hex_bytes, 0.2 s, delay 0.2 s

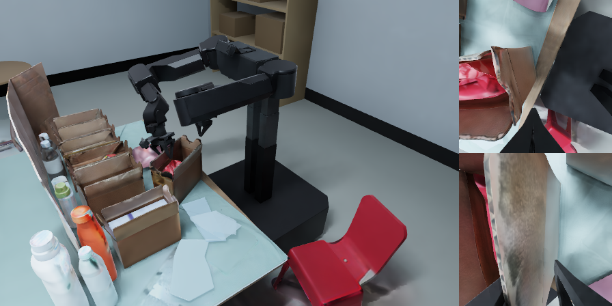R -254 733 1050, 24 94 -26, -85 33 41, 38. L -122 689 1151, -21 97 -7, 57 18 80, 0. Base. Camera 893, 0 56 83, 100 0 0

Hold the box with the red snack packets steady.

7F880F83A8237FA7FC9E37EF80E8447F97FB805FFF800800800
